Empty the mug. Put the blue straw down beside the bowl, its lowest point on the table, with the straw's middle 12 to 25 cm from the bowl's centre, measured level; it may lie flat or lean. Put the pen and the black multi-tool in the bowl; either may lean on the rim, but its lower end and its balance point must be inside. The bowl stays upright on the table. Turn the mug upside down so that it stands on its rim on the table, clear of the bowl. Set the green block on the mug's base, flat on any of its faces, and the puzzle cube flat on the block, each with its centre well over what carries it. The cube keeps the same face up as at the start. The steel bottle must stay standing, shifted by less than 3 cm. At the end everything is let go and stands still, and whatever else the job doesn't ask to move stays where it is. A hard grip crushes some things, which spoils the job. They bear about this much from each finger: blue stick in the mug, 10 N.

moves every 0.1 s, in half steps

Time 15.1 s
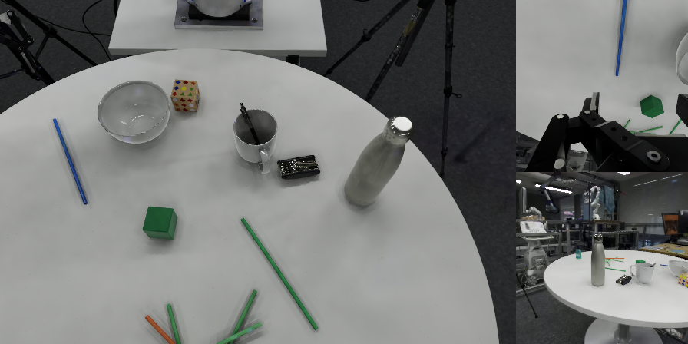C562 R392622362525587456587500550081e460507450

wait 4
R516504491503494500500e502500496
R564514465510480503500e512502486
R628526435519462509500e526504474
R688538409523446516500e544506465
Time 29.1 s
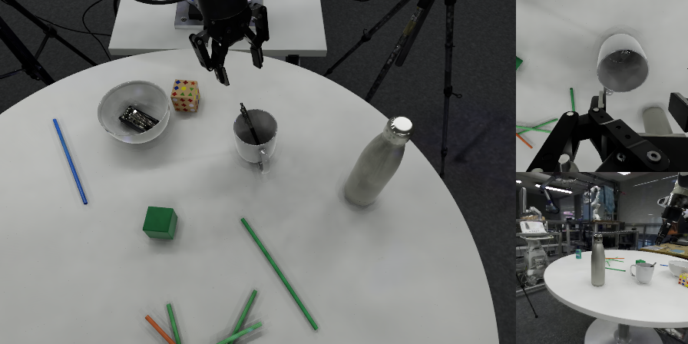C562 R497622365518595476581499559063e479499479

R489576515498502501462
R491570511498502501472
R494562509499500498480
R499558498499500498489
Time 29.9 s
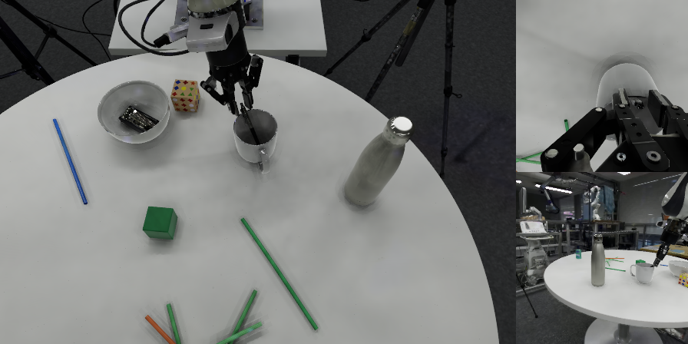C562 R496645366518595476581500558027e484502457

R502502499499500498472
R503498500500500500475
R501498502500500500484
R501498502500500500490
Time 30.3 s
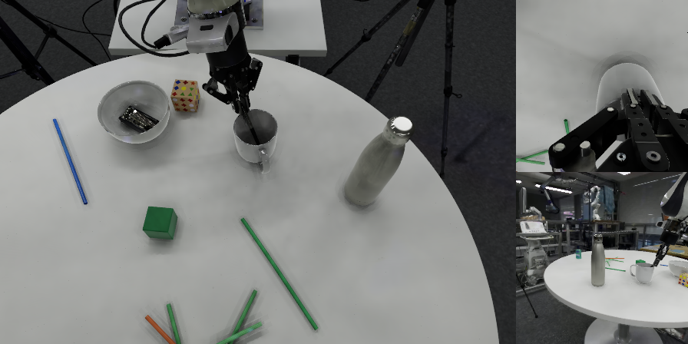C562 R496646365518595476581500558011e484502457

R501498502500500500490
R501498502500500500490
hold
hold
hold
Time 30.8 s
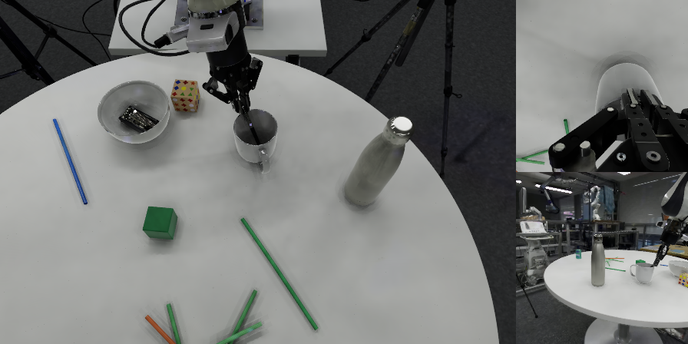C562 R496645366518595475581500558011e484502458

hold
R496472505
R492446510
R485408520
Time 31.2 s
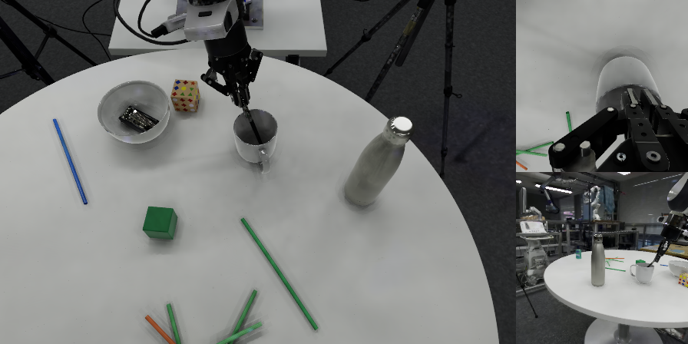C562 R496640366518595475581500558011e482501463

R481396525
R481388525
R484392526
R490440514
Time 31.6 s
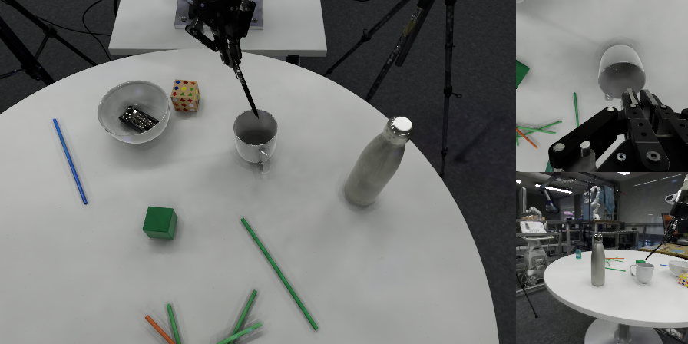C562 R493617371518595475581500558011e477500490

R496484505
R502512496
R501504494
R500496497
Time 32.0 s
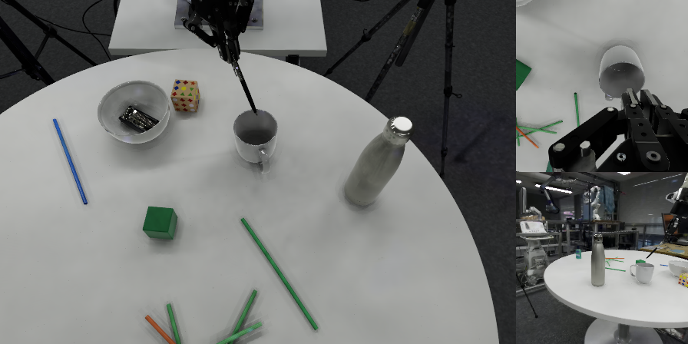C562 R492615371517595475581500558011e477500492

hold
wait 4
R475504486496500498490
R452510473493498493490
R435514463490498492490
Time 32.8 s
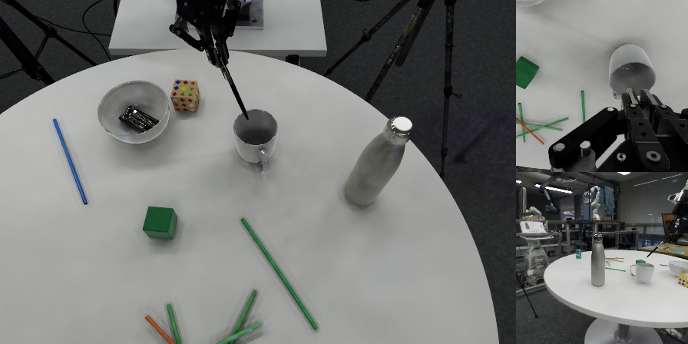C562 R485616368520594472581500559011e475500489

R440514464490498492490
R444510466490498492490
R462510478494498495490
R457510484494498495490
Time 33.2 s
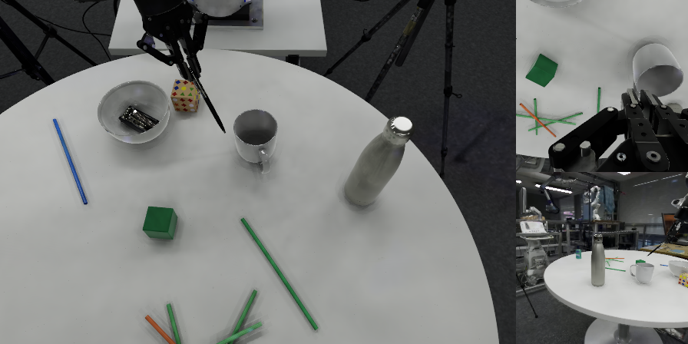C562 R475618363525591467580499560011e472499482

R451510486491498494490
R426514486489498491490
R453512489494498495490
R463510499494498495490
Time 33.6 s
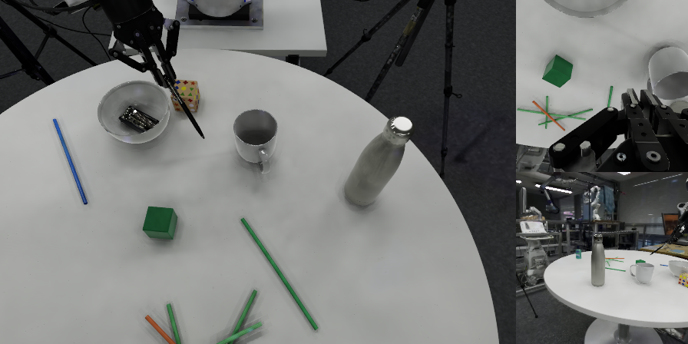C562 R464620361530588463579499561011e469500478

R451512510491500494490
R425516518486500490490
R454512511491498494490
R466510514492498496490
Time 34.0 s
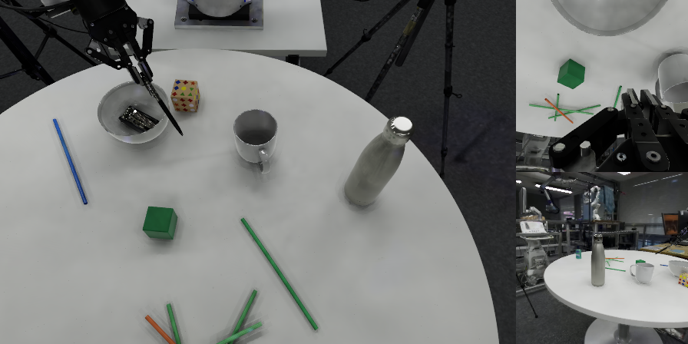C562 R453622364535583456579499561011e466500478

R460514526494498495490
R437516542489498491490
R458508527493498493490
R468508525494498495490
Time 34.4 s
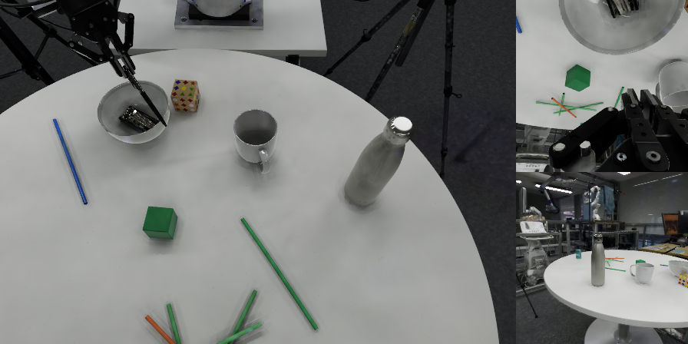C562 R443624370539578452578499562011e464500479

R464512532494498495490
R445514546490498492490
R461508532492498496490
R475508520496498498490
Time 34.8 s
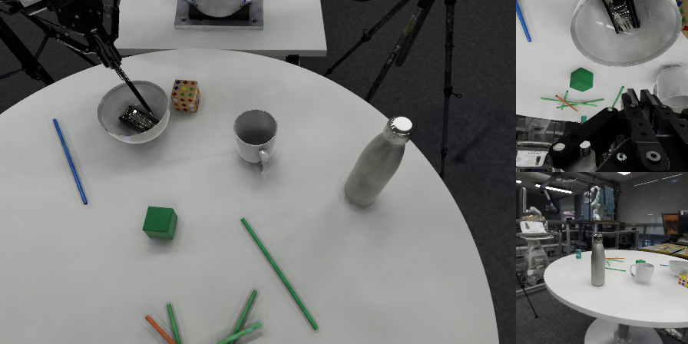C562 R435626377543574448577500563011e462501480

R478512518498498497490
R472508522497500495490
R477504519495500496490
R486506512
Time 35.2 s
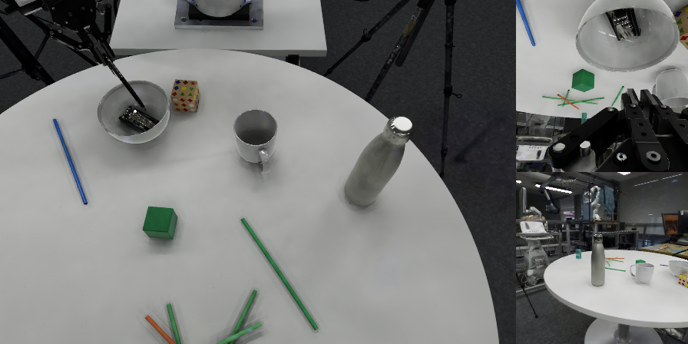C562 R430627381545571446577500564011e462501477

R486508512
R488506511499500498490
R490502510
R488504511499500498490
